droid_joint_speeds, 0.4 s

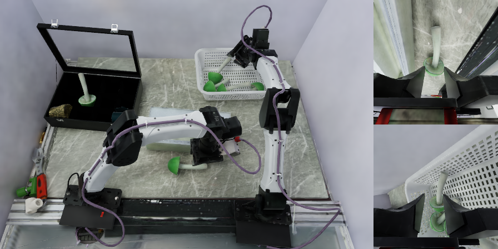R joints 5 142 128 -24 -13 40, 641 -186 133, 75 30 -59, -19 -76 -62, 41. L joints -67 125 109 -74 0 10, 154 -51 99, -1 -1 -100, -98 -22 1, 43. Camera -191 -28 939, 50 2 -87, 8 -100 2

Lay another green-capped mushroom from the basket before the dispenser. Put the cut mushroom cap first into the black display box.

[0.00, 0.08, 0.01, 0.05, 0.00, 0.00, 0.53, -0.03, 0.03, -0.09, 0.08, 0.00, -0.01, 0.50]
